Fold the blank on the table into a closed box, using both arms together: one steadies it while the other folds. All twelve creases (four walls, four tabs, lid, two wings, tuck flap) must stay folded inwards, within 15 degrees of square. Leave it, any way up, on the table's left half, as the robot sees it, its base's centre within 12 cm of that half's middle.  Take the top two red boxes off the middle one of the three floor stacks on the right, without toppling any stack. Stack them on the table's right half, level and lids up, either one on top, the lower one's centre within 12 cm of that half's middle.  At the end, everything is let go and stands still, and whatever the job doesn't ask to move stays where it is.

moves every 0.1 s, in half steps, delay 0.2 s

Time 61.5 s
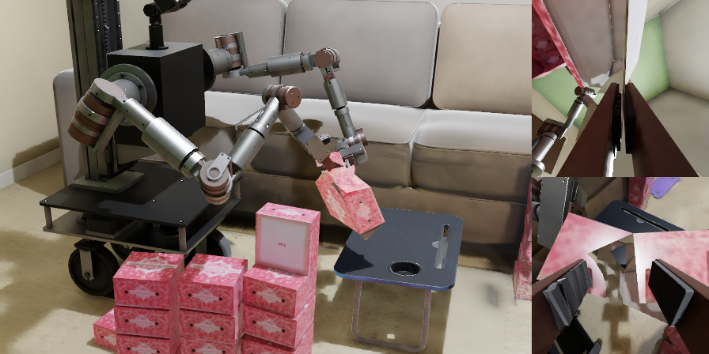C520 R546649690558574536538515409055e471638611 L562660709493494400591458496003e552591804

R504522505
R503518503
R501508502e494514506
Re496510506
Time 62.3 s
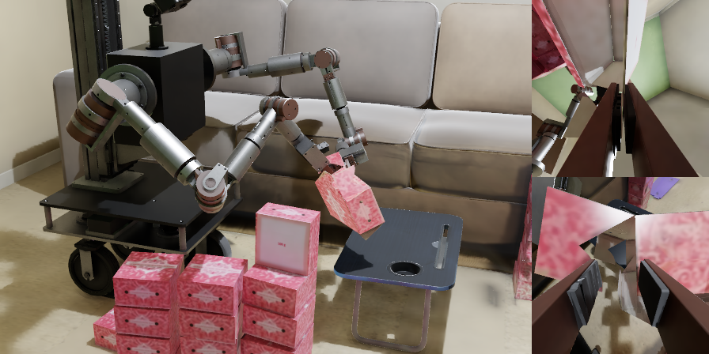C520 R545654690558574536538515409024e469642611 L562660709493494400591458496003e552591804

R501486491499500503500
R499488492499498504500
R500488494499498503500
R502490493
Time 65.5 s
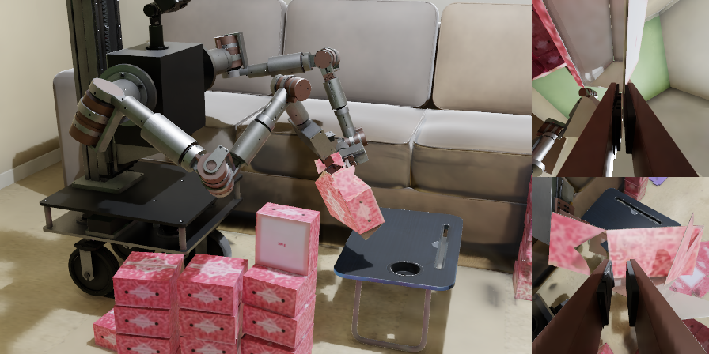C520 R546643678548582533538515409012e474630607 L562660709493494400591458496003e552591804

R504488475499500503500
R504490475497500503489
R504492475499500503489
R506492475
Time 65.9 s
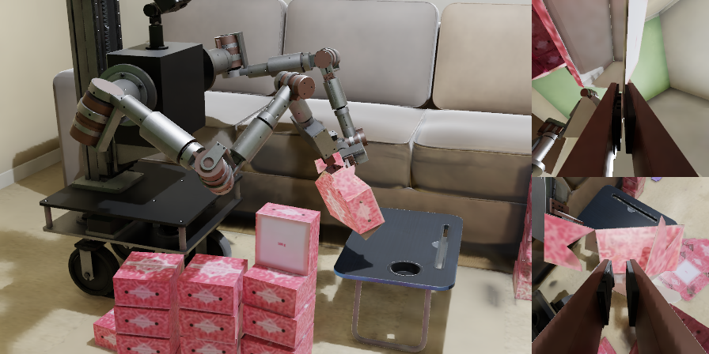C520 R547641672545583532538514408000e474628605 L562660709493494400591458496003e552591804

R505492473499500503500
R503492473
R504492475499500503500
R505492473498500505500
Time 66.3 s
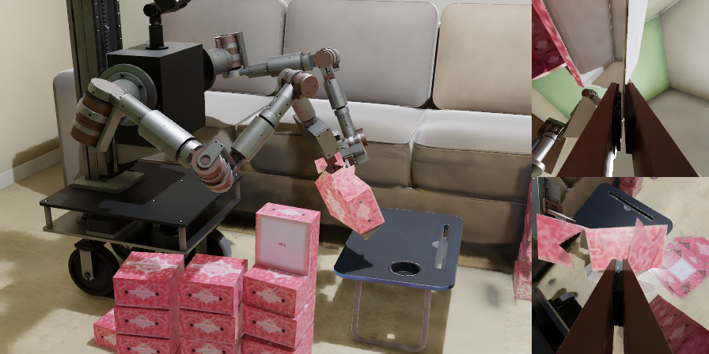C520 R548640667544584531538514408000e474626602 L562660709493494400591458496003e552591804

R506490475
R506496476
R508502476
R510504473
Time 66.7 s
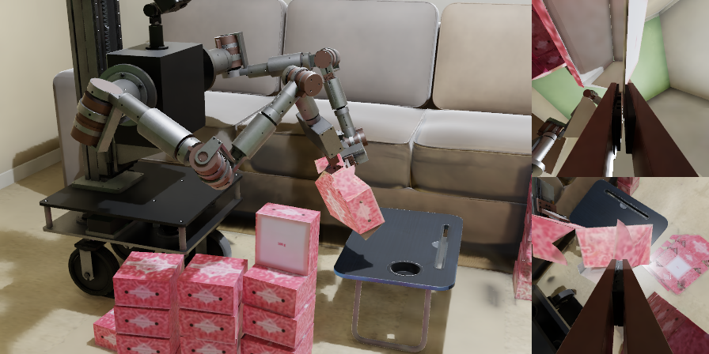C520 R549638661542585530537514408000e473624600 L562660709493494400591458496003e552591804

R510504473
R510504475
R510504475
R510502473
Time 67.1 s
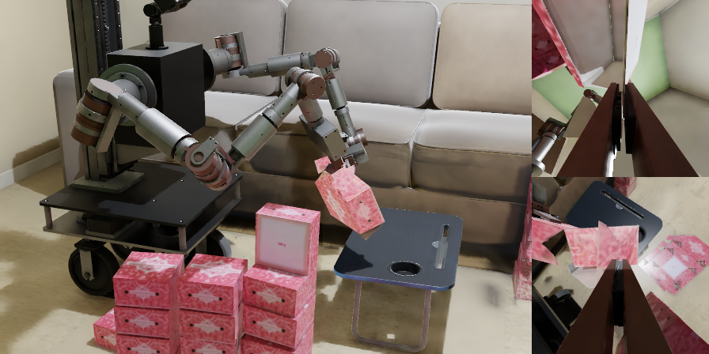C520 R551638655542585530538514408000e472623598 L562660709493494400591458496003e552591804

R508502476
R509506478
R511506477
R510506475
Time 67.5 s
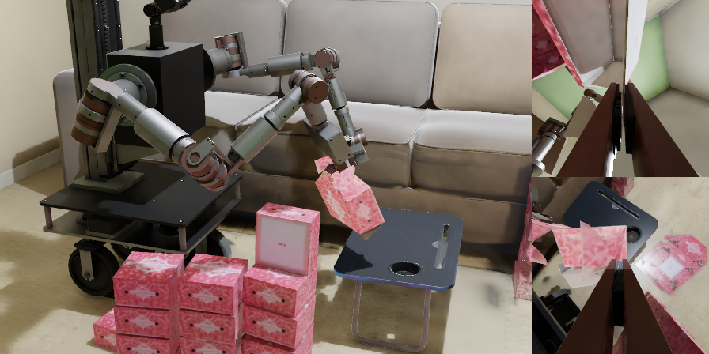C520 R553639650542585530538514408000e471623596 L562660709493494400591458496003e552591804

R510506475
R510506475
R511506477
R511508477
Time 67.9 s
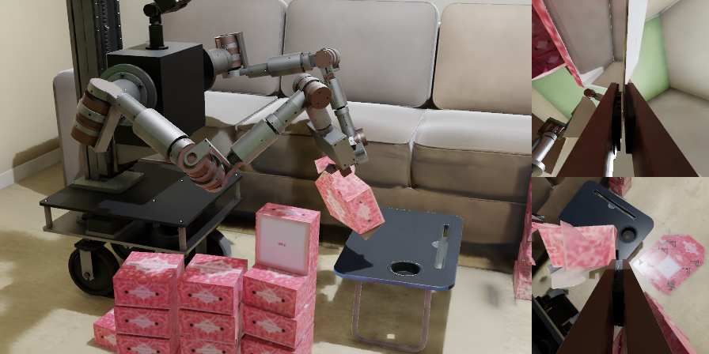C520 R556640645542585530538514408000e470623594 L562660709493494400591458496003e552591804

R508506482
R508512497
R509520507
R508524512
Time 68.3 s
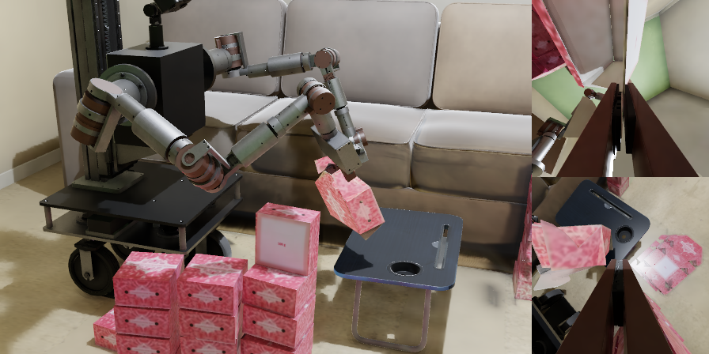C520 R558642641543585530537514408000e470623593 L562660709493494400591458496003e552591804

R508524512
R505516509
R497504514
R491498522
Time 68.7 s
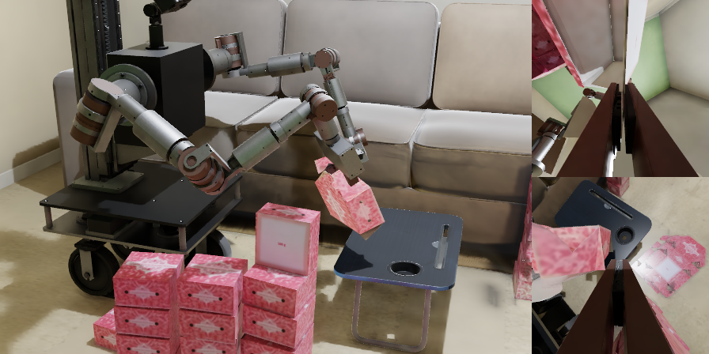C520 R560646643543585531537515408000e470625595 L562660709493494400591458496003e552591804

R490500527
R492500526
R490498527498500501500
R490498525
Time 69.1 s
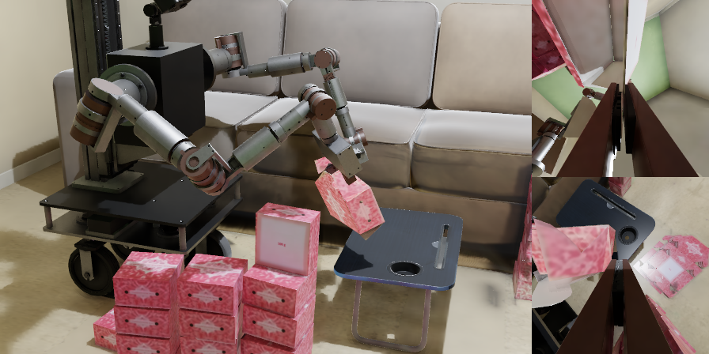C520 R558646648543585531537515408000e471625596 L562660709493494400591458496003e552591804

R494502524497502499500
R494506525496502499500
R492508526494502500500
R494508525493504498500
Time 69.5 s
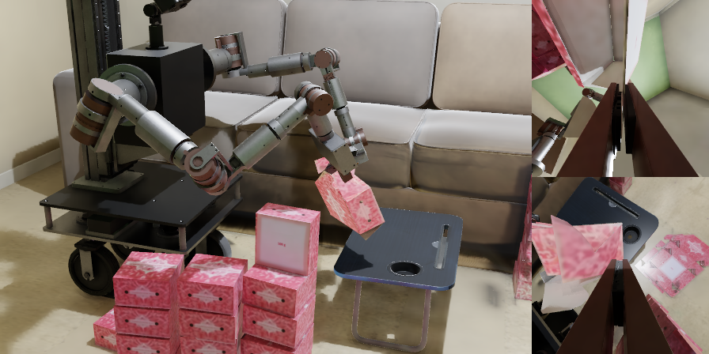C520 R556647654543586528536513408000e472626599 L562660709493494400591458496003e552591804

R495506527495502498500
R493506528495502498500
R495504517
R498510513496502499500
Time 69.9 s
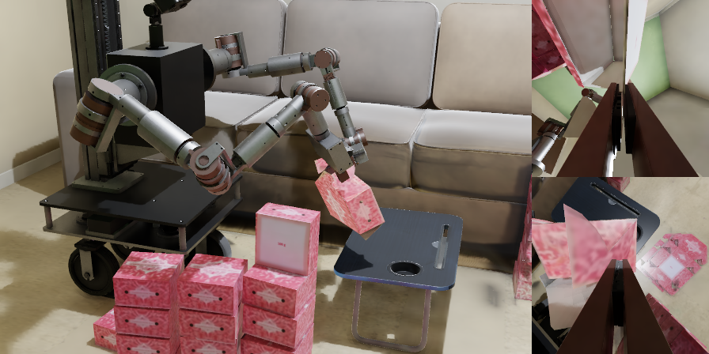C520 R555649659544587523534508406000e473627602 L562660709493494400591458496003e552591804

R500516519493506498500
R499518522490506497500
R499518522490504497500
R500518523492504496500
